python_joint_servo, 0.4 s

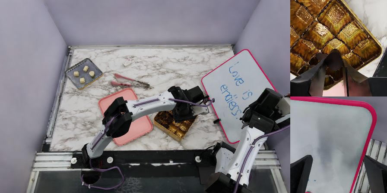R joints -35 40 47 -42 31 21, 138 -490 219, 28 -82 -50, -95 -32 0, 88. L joints -67 125 112 -58 5 14, 183 -128 94, 5 -33 -94, -99 -14 0, 27. Camera -176 45 953, 50 0 -87, -1 -100 0
right.servo_j([-0.605, 0.700, 0.812, -0.727, 0.547, 0.360])
right.gripper.move(0.088)
left.servo_j([-1.176, 2.180, 1.947, -1.008, 0.081, 0.251])
left.gripper.move(0.027)

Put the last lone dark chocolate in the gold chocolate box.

left.servo_j([-1.180, 2.181, 1.887, -0.928, 0.080, 0.256])
left.gripper.move(0.015)
